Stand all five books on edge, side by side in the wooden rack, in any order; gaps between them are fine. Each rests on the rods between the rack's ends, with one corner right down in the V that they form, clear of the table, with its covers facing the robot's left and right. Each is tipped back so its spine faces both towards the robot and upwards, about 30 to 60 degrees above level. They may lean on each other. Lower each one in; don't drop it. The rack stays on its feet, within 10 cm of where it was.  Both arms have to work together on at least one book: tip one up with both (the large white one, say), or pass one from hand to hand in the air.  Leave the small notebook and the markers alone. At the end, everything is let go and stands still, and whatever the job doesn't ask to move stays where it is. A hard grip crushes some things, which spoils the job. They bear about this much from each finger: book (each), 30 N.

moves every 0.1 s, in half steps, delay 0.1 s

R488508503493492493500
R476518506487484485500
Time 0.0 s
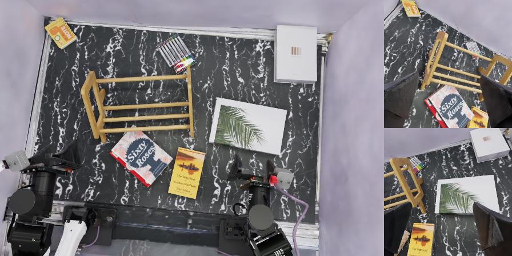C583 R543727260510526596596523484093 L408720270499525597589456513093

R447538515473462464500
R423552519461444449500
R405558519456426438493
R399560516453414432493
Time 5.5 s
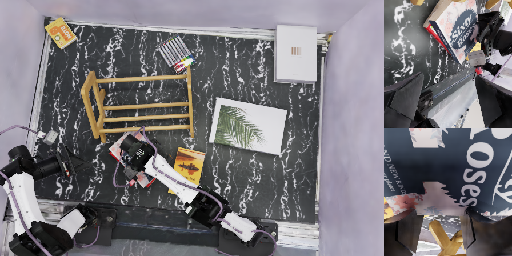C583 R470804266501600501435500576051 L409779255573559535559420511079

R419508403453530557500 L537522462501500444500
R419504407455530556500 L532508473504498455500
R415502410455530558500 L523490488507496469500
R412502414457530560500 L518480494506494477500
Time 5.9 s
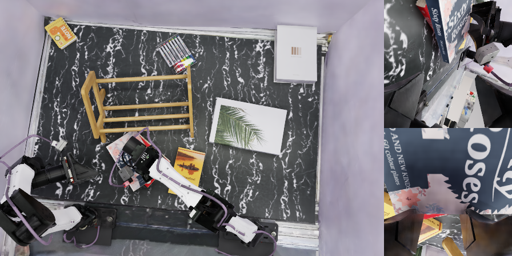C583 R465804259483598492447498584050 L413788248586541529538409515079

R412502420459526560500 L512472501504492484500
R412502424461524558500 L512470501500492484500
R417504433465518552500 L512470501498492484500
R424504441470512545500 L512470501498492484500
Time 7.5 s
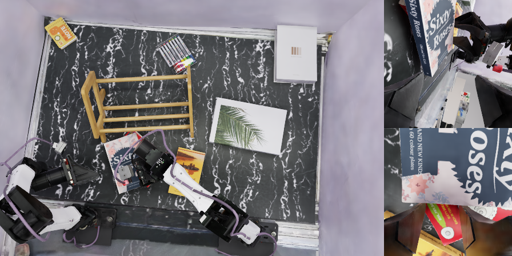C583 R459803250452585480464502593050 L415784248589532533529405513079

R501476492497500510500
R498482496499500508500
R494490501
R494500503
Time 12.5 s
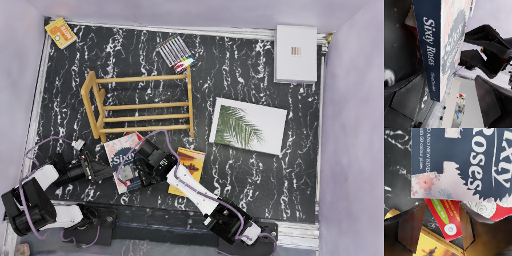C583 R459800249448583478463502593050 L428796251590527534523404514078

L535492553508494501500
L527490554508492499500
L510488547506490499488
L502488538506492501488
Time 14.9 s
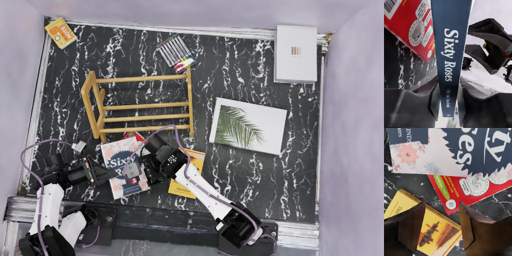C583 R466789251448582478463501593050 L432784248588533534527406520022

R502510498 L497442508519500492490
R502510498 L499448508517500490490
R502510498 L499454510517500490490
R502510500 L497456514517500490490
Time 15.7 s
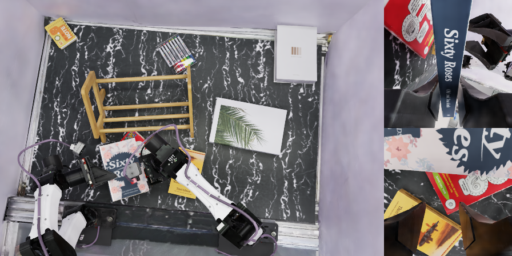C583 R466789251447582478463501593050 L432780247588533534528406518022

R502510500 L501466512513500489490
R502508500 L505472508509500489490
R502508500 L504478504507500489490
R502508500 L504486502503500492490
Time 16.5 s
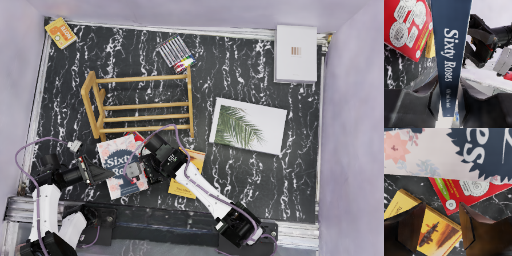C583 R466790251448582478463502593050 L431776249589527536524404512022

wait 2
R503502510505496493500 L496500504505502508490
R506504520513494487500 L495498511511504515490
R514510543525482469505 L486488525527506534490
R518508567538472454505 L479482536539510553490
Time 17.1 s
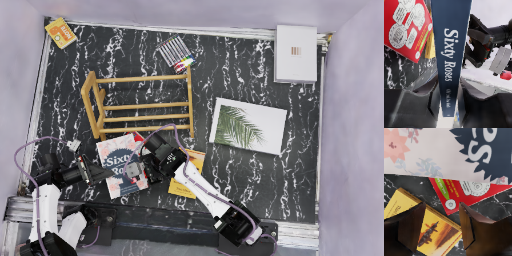C583 R466791252451584478462502592051 L431775250589527537525404510022

R525510578547462441509 L471470551553510573490
R538514579548454431506 L464464562560508587490
R546514564544452430506 L457450572565500590490
R550508560540454430500 L449438581567492592490
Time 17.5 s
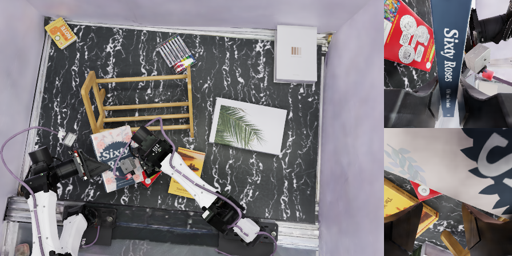C583 R466793265473596490447494585059 L429766256582539541549415482022

R550502545530460439500 L449420595566480584490
R545502534525464445500 L452398609568476578490
R538502521516474458500 L462394632560466565490
R530496515513482469500 L468398652553456555490
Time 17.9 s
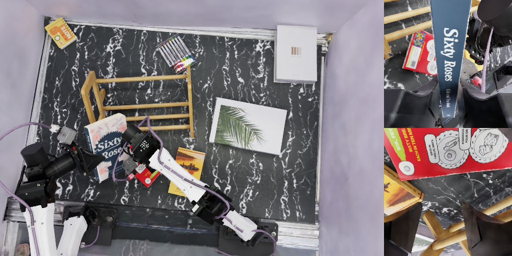C583 R470796272496600500432497573061 L427755264566552553574445461022

R519486510510488481500 L476424671539448549490
R513482507509492487500 L479446683530438545490
R508484503507494489500 L475464677525432548490
R506484501507496491500 L470468668525428550490
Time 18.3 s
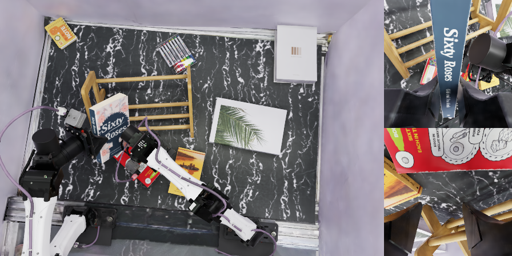C583 R472797274503600502428501569061 L431749280552561560586464463022

R504484502507496493500 L457470645525424552490
R504488500505496493500 L450468627527424552490
R502492500 L441474602526428546490
R502492502 L439480582526434542490
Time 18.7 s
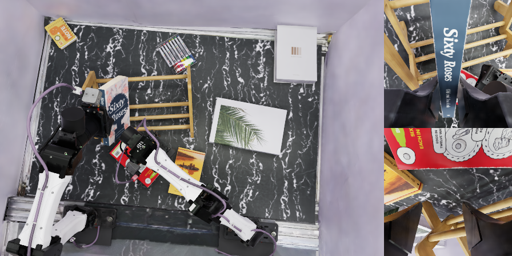C583 R472795274506600505427501568061 L433753294526572564596483480022

R500496502 L440486568529444531490
L447488559531454525490
L453480555534462519490
L459484552534468517490
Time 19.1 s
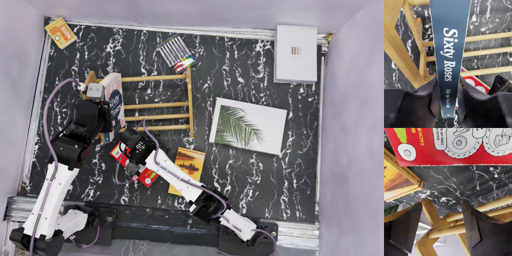C583 R473794274507600506426501568061 L430757297510576565599493493022

L465478552534472515490
L467468553535474513490
L469462551535474513490
L469462551535474513490
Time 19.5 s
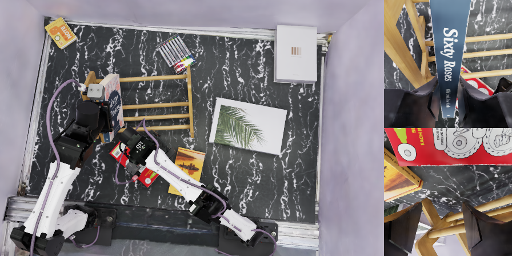C583 R473794274507600506426501568061 L430760297508576564600495494022

L469460551535474513490
L469460551535474513490
L468458549533474511490
L468458547531476511490
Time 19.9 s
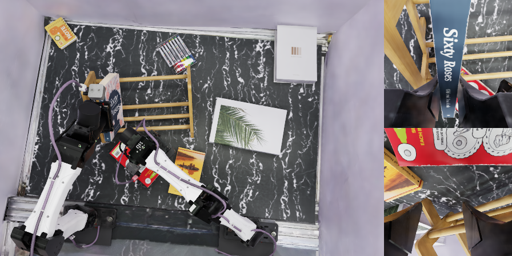C583 R473794274507600506426501568061 L430760297506575566600496496022

L470458543529478509490
L471462537525482510490
L475468529521486508490
L480476520515488507490
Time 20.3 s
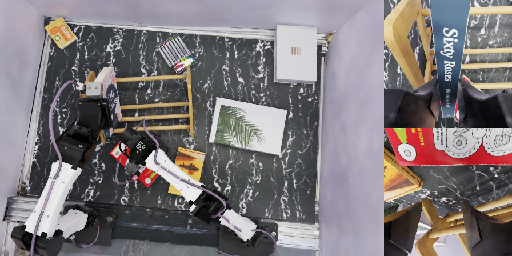C583 R473794274507600506426502568061 L428758301501570572600498501022

L483482512511492505490
L486490505507494505490
L492496501
L496502498
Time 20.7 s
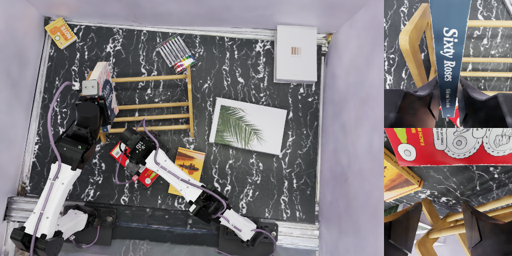C583 R473794274507600506426502568061 L426755303496565576600500505022

L500504498
L502506498
L502504498
L502504498
L502504498
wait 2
R500504498 L502508500
R500508498 L502516500
R498520496 L502530502502502500490
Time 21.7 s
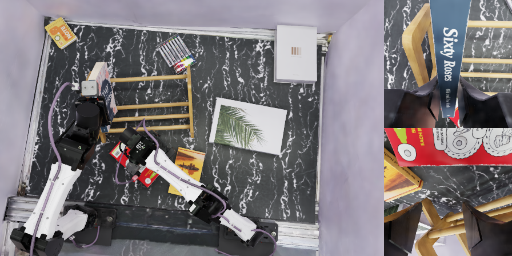C583 R473794274507600506426502568061 L425755303495565576600501506022

R497532492498498500500 L502536504
R497544490 L503536506506502499490
R493550489500496500500 L505530508508502497490
R489548491 L505522512510502497490
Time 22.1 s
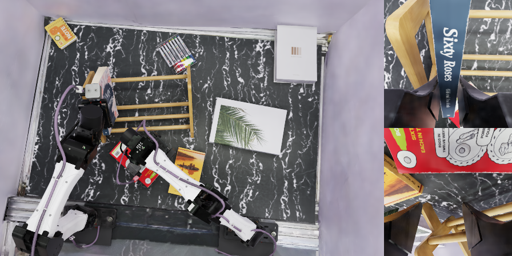C583 R473798273508600505426503567061 L425764302494567574600502506022

R487546493500494502500 L505516512510502497490
R490530497 L505504514510502497490
R494528499 L505502512508502497490
R498528498 L505504510508502497490
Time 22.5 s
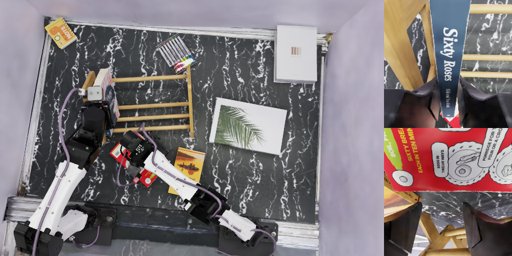C583 R471804272508600506425502566061 L425768302495566575600501506022

R500526496 L503504508506502497490
R500526496 L503506506
R499526494 L503504506
R501524494 L502504504
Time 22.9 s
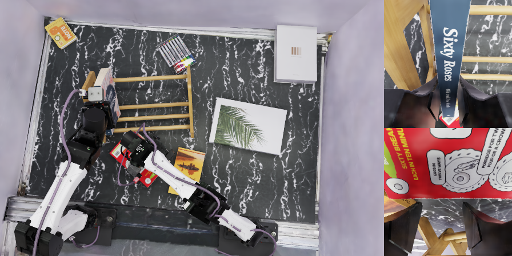C583 R471806273507600506425501566061 L425770303495564576600500506022

R501526494 L502504504
R501526494 L502504502
R501522494 L502504502
R501520494 L502504502
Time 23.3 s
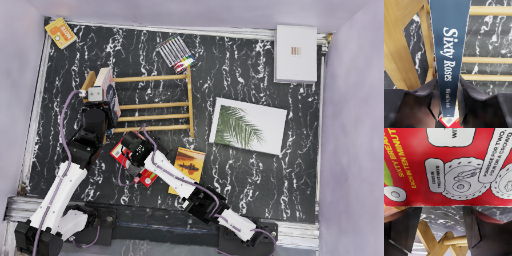C583 R471809272507600506425501566061 L425770303496564577600500506022

R501516494 L502504502
R501514494 L502504502
R503514492 L502504502
R503512492 L502504502
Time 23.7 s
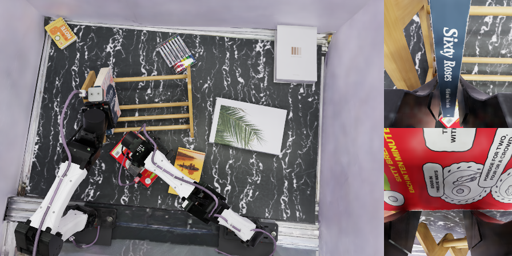C583 R471809273507600506425501566061 L425770303496563577600500506022

R503512492 L502504502
R503512492 L502504500
R503512494 L500504500
R503512494 L500504500
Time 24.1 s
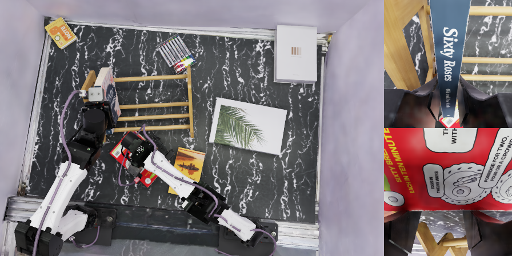C583 R471809273507599507425501566061 L426770303496563577600500505022

R503512492 L500504500
R503512492 L502504500
R501512492
R503512492
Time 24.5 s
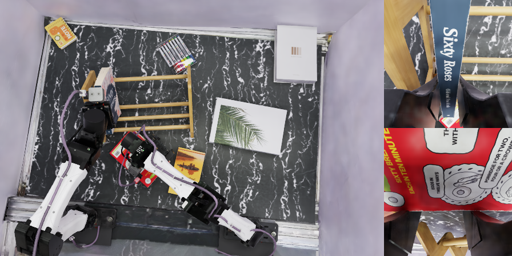C583 R471809273508599508425501566061 L426770303496563577600500505022

R501512492
R501512492
R501510490490500505500 L500504500498500500504
R499506488485500509500
R492502483474498519500 L500504500498498500516
R486496477461498530500 L500504500498498502515
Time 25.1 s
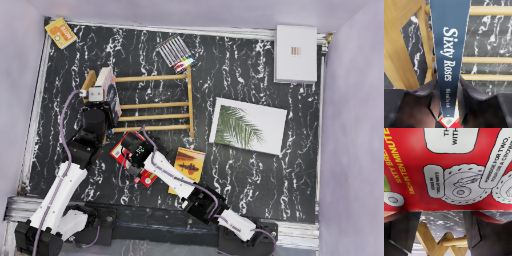C583 R471809273507599507425501566061 L426770303497563578600500504023

R481490472450498541500 L497502494498498502515
R475484466444498545500 L494506482492498505500
R470482459448498543500 L494494460490498505500
R463480453454498541500 L494480440490498505500
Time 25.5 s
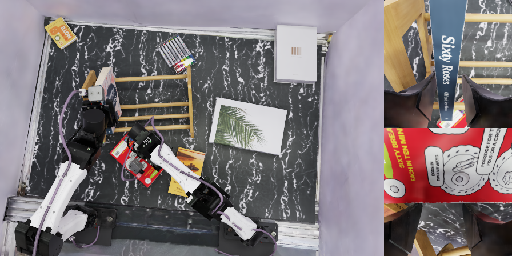C583 R471809272493599491425501567061 L427768305498560580600498504039

R459482448461500534500 L492464414490498503500
R461482447467504529500 L486454399488498503500
R465482445470510527500 L469480388476502498500
R469482447472516525500 L457514386463508495500
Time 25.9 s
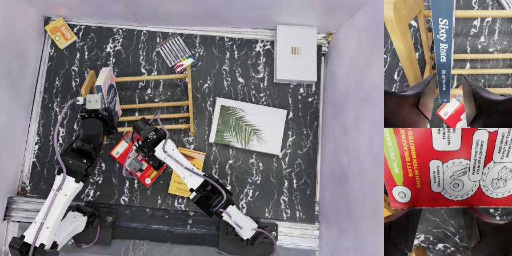C583 R467808269479595477426500567061 L428760297501558581600497502039

R464480439467522531500 L447556380448516485491
R457478430461526536500 L440586375437522476491
R451478428461530538500 L443614365429526467483
R445478431461530538500 L458624357424530459489
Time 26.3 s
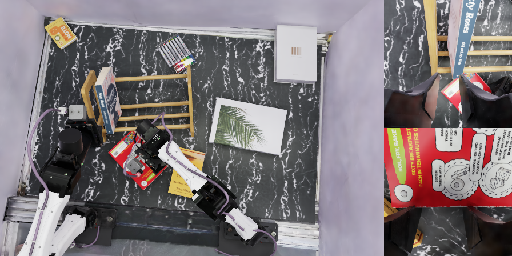C583 R465808264468591472432499573061 L418761286508567574599487501029

R441478433467530533500 L478620351424530445483
R440478435473528529500 L492610350428528435490
R436478436478528524500 L504602349431524424489
R500500500500500500500 L500500500500500500495
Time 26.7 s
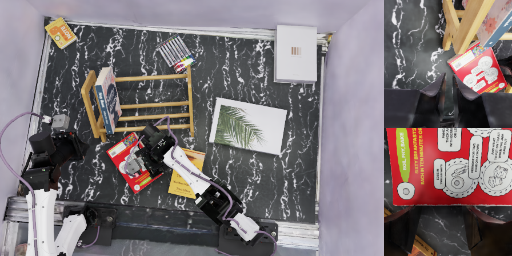C583 R462807258456584468442500581061 L407776271526581553594466505010

R500500500 L500500500500500500500
R505500508502492498500 L510474517513502509500
L485492495500492496500
L492506483489494495500
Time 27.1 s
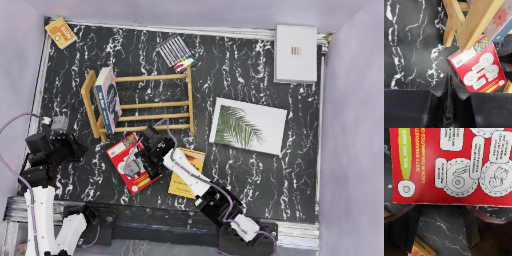C583 R461807257455584468443500582061 L406777272528580553594465503003

L506506479487500495500
L508506479487500493500
L508506479487500493500
L508506479487500495500
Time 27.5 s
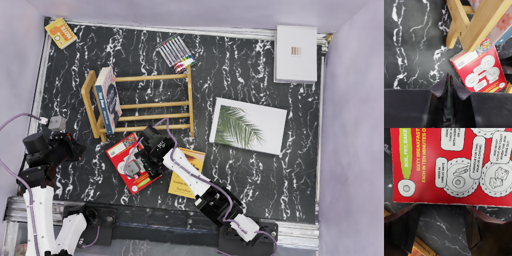C583 R461807257455584468442500581061 L405777272527580554594465504003

L506506479489500495500
L506502483491500495500
L505500489496500496500
L504498496
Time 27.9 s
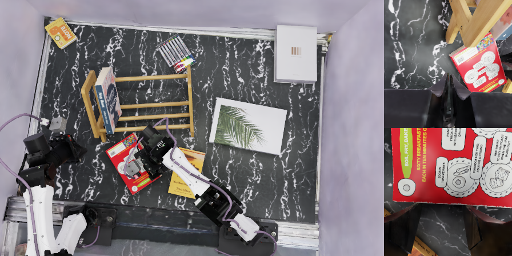C583 R461807257456584468441500581061 L406778270529581550593464505003

hold
hold
hold
hold
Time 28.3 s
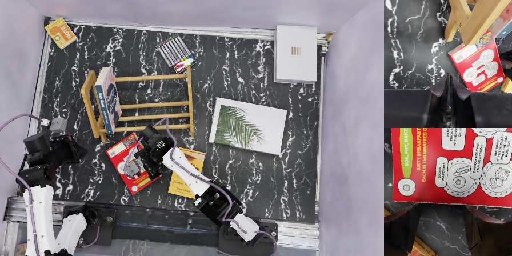C583 R461807257456584468441500581061 L406778269529582550593463506003

R498496502498504500500 L499506488495502492500
R496492500496504502500 L500514476491504485500
R492486499492506505500 L501534442477506466500
R490480497491508507500 L506554411467510449500
R481478490489510509500 L517568382459510432496
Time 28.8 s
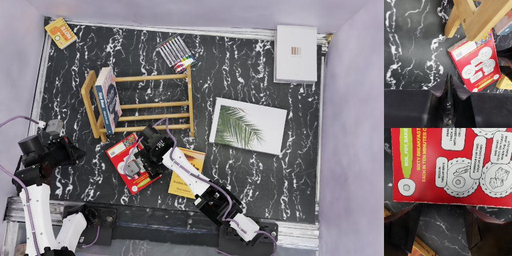C583 R461807257456584467441500581061 L404779266535581547589455510003

R474474482489512511500 L533576360454508418500
R463474473489516513500 L548560365462508419500
R454474464489518515500 L553542379473508426500
R448474457490520517500 L552518413487510447500
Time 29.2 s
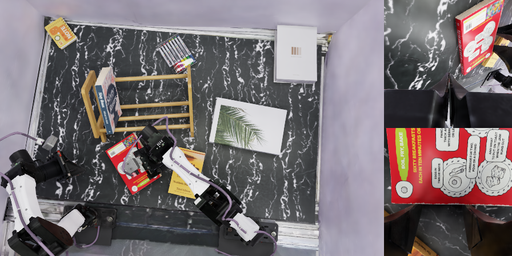C583 R461807257454583468446502584061 L402790250561573532568432528000

R441476449492520519500 L547504439494510462500
R432474444492518521500 L539494462500510476500
R430474442492518521500 L533492471500508482500
R439474450492516519500 L530492473497506484500
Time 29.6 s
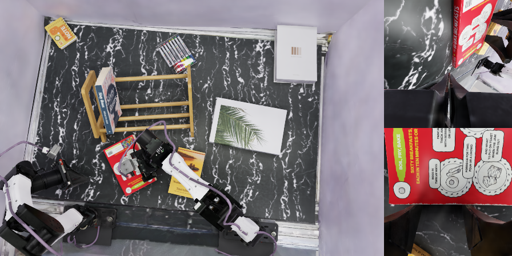C583 R456807254448581472455502589061 L405793244571564529558423528000

R446474455492514517500 L530492475495504484500
R465472465491508515500 L530494475495504484500
R481468474493504513500 L530494475495502484500
R505460485495502513500 L526494479495502488500
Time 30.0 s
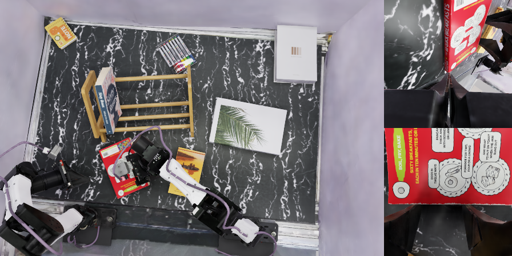C583 R451807251444579475461502592061 L406792243573563528557422527000

R523450492495500513500 L517494486495502492500
R529446493495500511500 L508496495
R532442497495498511500
R520444496497498512500
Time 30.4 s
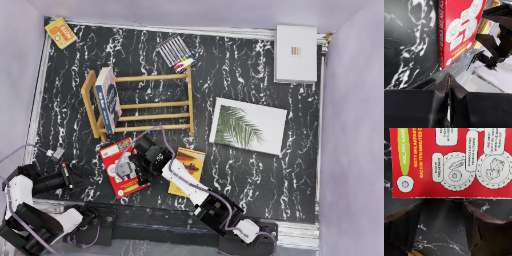C583 R454807251444579474462504593061 L408792241576560527553420529000

R507448489499496514500
R497450484499494514500
R493452485499494514500
R491452485501494514500
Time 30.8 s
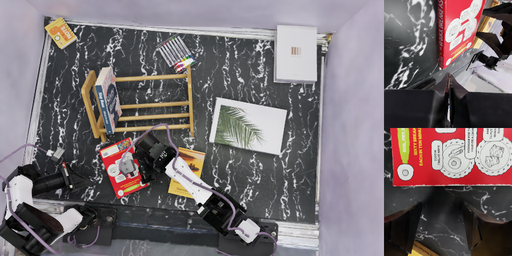C583 R457806252445579474463505593061 L408791241576560527553420529000

R491452487501496514500
R491454489501496514500
R491464493501498510500
R494482497501498506500
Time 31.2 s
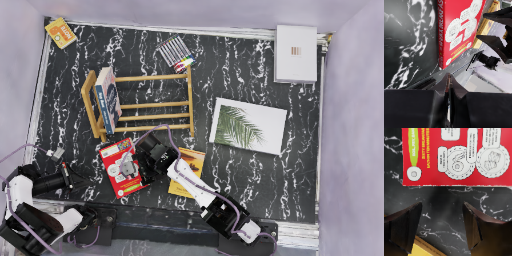C583 R456801251441576473461503592061 L408791241576560527553420529000

hold
R500510498
R500510500
R500510500
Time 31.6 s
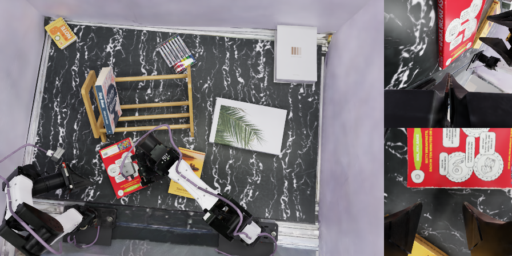C583 R456799251440575473461502592061 L408792241576560527553420529000

R500508502
R500506502
R500506502
R500506502
R500506500
R500506502
R499502508498510498500 L501506506502500502500
R500500516496520496500 L501512512
R495492529489542493488 L504524524506504503500
R494484543485564489488 L508534537511504505500
R493482553481584486471 L510544539510502503500
R490476561479596486479 L510550539508500501500
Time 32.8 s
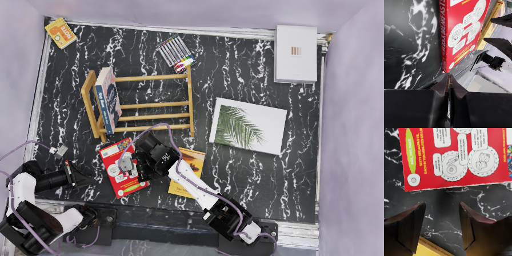C583 R455799252439576478475508597047 L410795243575561525556421525000

R486474562477604486466 L507548531508496501500
R482470562477608490479 L505546528506496501500
R479468556479610492481 L504538524506496501500
R480472548479608494494 L504534522506496499500
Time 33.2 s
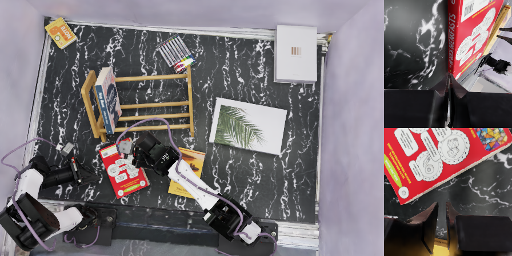C583 R455798257440580495519520596010 L412802245575561525556421524000

R484476542482598496492 L506530520506496499500
R481478536486588499500 L506526518506496499500
R481490532492568501500 L503518516
R479500528498552502500 L502514516
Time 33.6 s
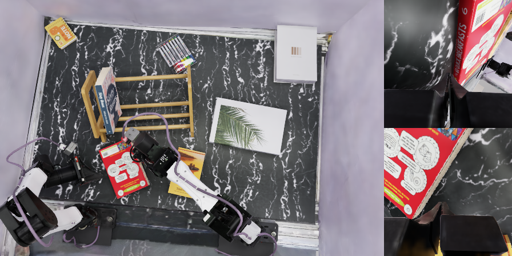C583 R455798260447584510558528577000 L413806246575562526557421524000

R476512524502534504500 L501508514
R478524522504524504500 L501504510
R482534518504516502500 L501502508
R485540513504512500500 L503500508
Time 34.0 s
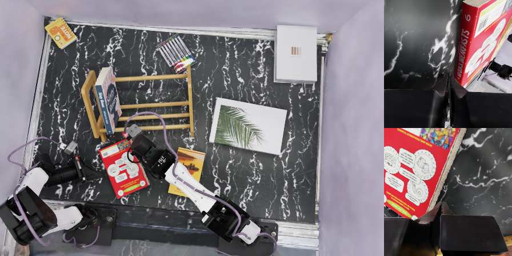C583 R452799261447583516567530568000 L413807247574562527557421523000

R487538511504510500500 L503500506
R485532511504510500500 L503500506
R487524511504510500500
R489520513504510500500
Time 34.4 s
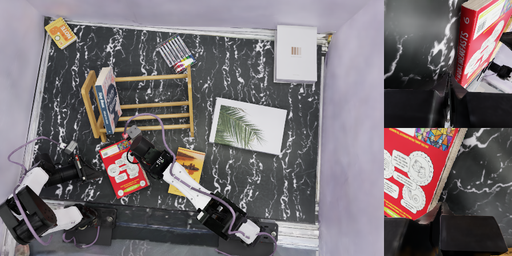C583 R451804261447584515568530567000 L413807248574561528556421523000

R493514515506508499500
R495510515506508499500
R497510514504508500500
R499510512504508500500
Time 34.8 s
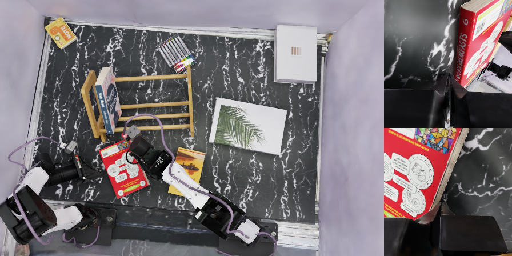C583 R450805261447583516568530567000 L413807248574561528556420523000

R499510512504508498500
R499510512504508498500
R499508512504508498500
R499504508502506500500
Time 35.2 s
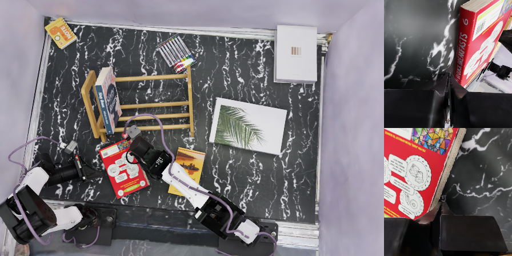C583 R450806261448584517569529566000 L413807248575561528556420523000

R497500506
R498496502
hold
hold
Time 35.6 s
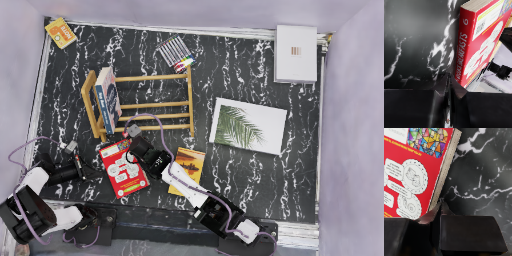C583 R450806262448583519571529565000 L413807248575561528556420523000

hold
R496498498
R494498497 L502500500
R485498493 L506500501
R479498492 L511500505
R479498494 L511500507
R478494498 L509498511
